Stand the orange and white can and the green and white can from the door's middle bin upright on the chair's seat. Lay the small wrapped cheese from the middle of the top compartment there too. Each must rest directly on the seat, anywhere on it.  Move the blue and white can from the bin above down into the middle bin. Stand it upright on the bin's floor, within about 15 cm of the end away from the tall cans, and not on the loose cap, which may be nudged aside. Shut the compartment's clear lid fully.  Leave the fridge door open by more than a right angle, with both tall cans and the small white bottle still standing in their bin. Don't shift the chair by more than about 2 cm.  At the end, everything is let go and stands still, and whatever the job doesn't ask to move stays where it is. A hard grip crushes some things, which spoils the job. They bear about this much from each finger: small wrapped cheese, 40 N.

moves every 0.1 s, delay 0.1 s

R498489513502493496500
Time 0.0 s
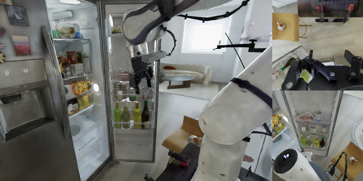C520 R511559403518598504433515427088e583470317

R496478526503487491500
R494467538505481487500
R491460544505478484500
R490458546504477482500
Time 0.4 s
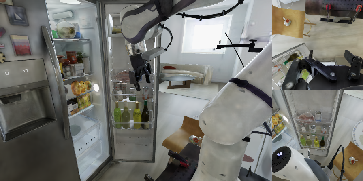C520 R511555409523597511443522421088e581469319

R489458546504476482500
R489458547504476481500
R490457547504477481500
R490457546504477481500
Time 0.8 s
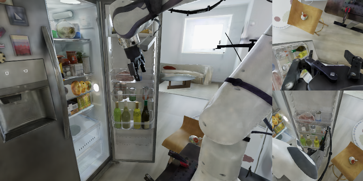C520 R509544422534591523468535412088e574468325

R490456546504477482500
R490456546504477482500
R491456545504477482500
R491456545505478482500
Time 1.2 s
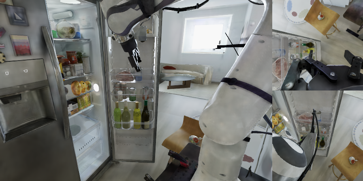C520 R506533436541583538496543410088e569467331

R490456545505478482500
R489456545505478482500
R488457546505477482500
R487457547505477483500
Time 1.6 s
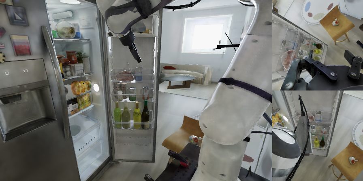C520 R505521448545573551523546414088e566467334

R486458548505476484500
R487458550505476484500
R488458550505476484500
R489458551506476484500
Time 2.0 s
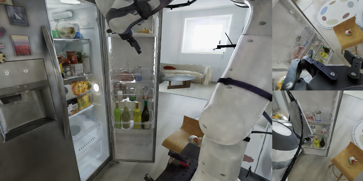C520 R502510460542563565549545425088e564467336

R489458551506476484500
R489458550506476484500
R489457550506477484500
R488457550506477484500
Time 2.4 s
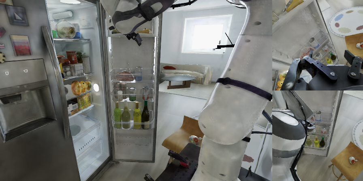C520 R500499473534553578572539442088e563467338

R488457550506477484500
R488457550506476484500
R488457550506476483500
R488457550507477483500
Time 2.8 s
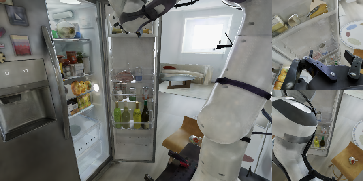C520 R497488486522544587588529463088e563468341

R487456550507477483500
R486456551507477483500
R486457551507477484500
R486457551507477484500
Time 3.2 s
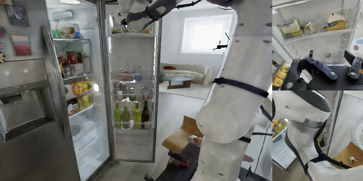C520 R495477499507537593598515486088e561468346

R486457551507476485500
R488468539505483489500
R491478526504490493500
R491487515503495497500
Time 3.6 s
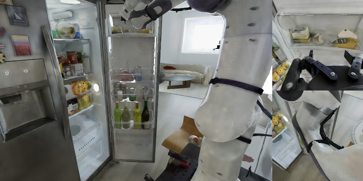C520 R494467510493533594600502507088e558470353

R491491508502497499500
R494492506
R496493505
R497495505
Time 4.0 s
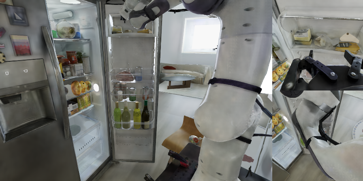C520 R492466512491531595600500510088e557471355

R498497504
R500499503
hold
hold
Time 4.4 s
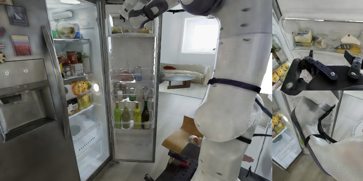C520 R491465513490531595599500510088e556471356

hold
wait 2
R501508511502496500500
R502515524505492501500
R503519528506491501500
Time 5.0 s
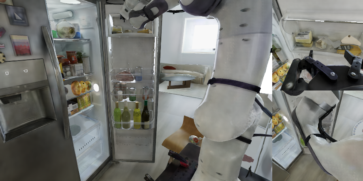C520 R491464514488529595599500512088e556472358

R501523536504493500500
R496522539502495500500
R491515535502497500500
R486510539
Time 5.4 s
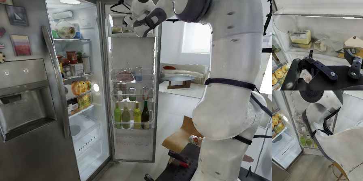C520 R493471525481525595598500519088e554475365

R485508540
R485506540
R488504531
R490503527
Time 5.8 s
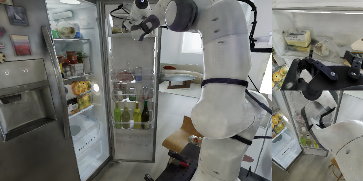C520 R491474535480525595598500520088e550481374

R491501523
R491501521
R492502519
R493503517
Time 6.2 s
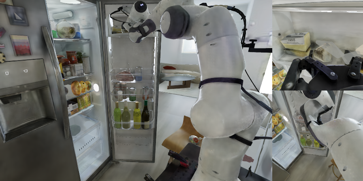C520 R489475541480523595598500521088e548486381

R494503514
R495503513
R495503512
R496503511
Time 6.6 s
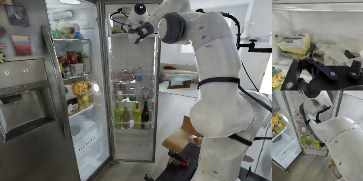C520 R488476545479522595598500521088e547490385

R496503508
R497502505
R497502503497501499500
R497502501497501499500
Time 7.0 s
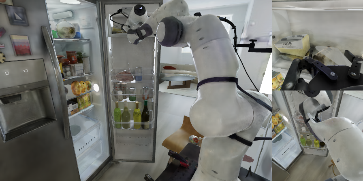C520 R488476547479522595598500521088e546492387

R497502500497501499500
R498502500497501499500
R498502500
hold
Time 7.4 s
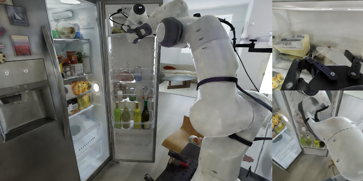C520 R487476548480523595598500521088e546493388

hold
hold
hold
hold
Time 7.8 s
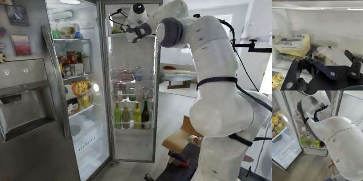C520 R487477548480525595598500521088e546493388

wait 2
R500500499500500500460
R500500499500500500460
R500500499500500500460
R500499499500500500460
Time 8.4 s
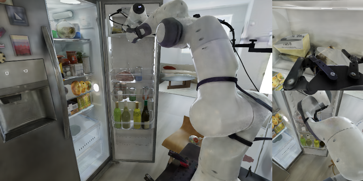C520 R487477548480525595598500521069e546493388

R500499499500500500460
R500500499500500500460
R500491496500500500460
R501482492500500500460
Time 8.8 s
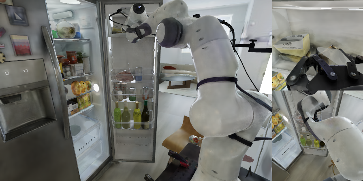C520 R487477548480524595598500521059e546493388

R501483493
R502487494
R503493495
R503497497
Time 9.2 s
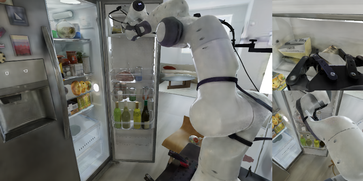C520 R487473547480524595598500521059e546493388

R503499498
R503499497
R502499497
R501500498
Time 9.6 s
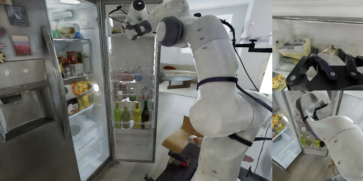C520 R487472547480524595598500521059e546492387

R500501498
R500502499
R500503499
R500502499
hold
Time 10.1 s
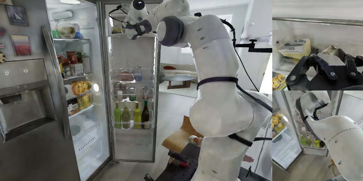C520 R487472546480524595598500520059e546492387

hold
hold
hold
hold
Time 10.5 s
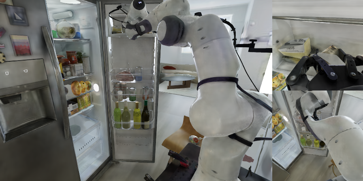C520 R487472546480525595598499520059e547492387

hold
R503496486
R506491472
R509486459
R509487462
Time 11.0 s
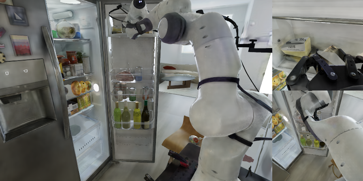C520 R488471543480525595598499521059e548489384

R511488458
R512490457
R513490453
R511493462
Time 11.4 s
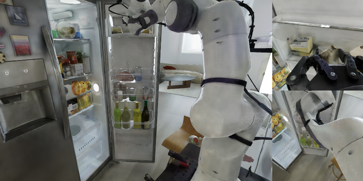C520 R490466532480526595598498521059e551480373

R513494459
R514495458501501502490
R516495454501502502490
R513496462501501503490
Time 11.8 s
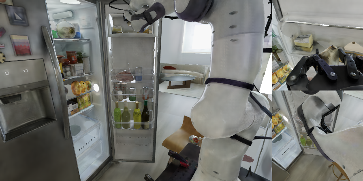C520 R492464520481526595598498520059e556474362

R517504463501503503490
R521512464501504502490
R524519462501506502490
R520515470501504502490
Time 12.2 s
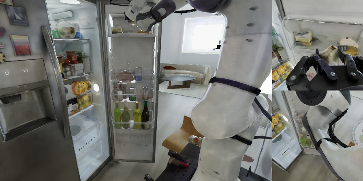C520 R496465510483525595598498518059e561470352

R522521475500506503490
R524527481500507503490
R527535484500509503490
R523528490501507502490
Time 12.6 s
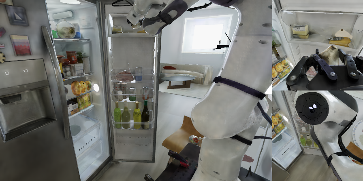C520 R501472502487526596599498514059e566468343

R523528493501508502490
R523529496501508502490
R524534497501510503490
R519526499501508503490
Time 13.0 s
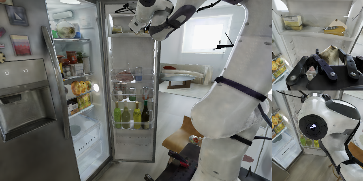C520 R507483499493527596600498507059e568467340

R520527499502508503490
R521528499502508502490
R524533498503509502490
R520525499502508502490
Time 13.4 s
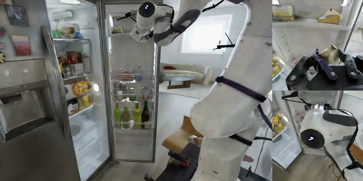C520 R512494497500527596600499500058e568467338

R520525499502508502490
R521526500503508502490
R523531499503509502490
R519524501503507503490
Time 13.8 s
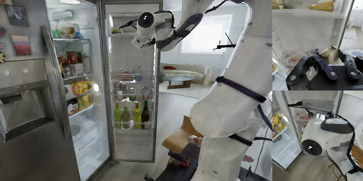C520 R518505496507528596600498493058e568467337

R519524501503507503490
R519525501503507503490
R522530501503508502490
R517523502503507502490
